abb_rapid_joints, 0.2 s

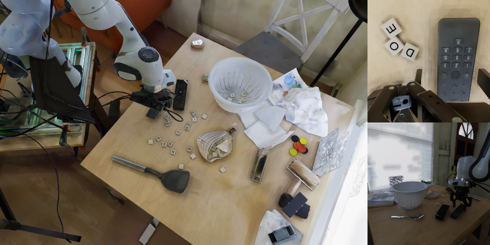R joints -21 22 0 -144 -3 167 -79, 428 -156 22, 1 -1 -100, -89 46 -1, 75. Camera 507 -764 1034, 3 45 -89, 100 -7 -1
MoveAbsJ [-20.8,22.4,0.4,-144.1,-2.7,167.2,-79.0], vmax, fine, tool0;
g_MoveTo 74.8;

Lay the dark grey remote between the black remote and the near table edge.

MoveAbsJ [-21.3,11.8,1.2,-146.6,-1.8,158.6,-79.8], vmax, fine, tool0;
g_MoveTo 88.2;
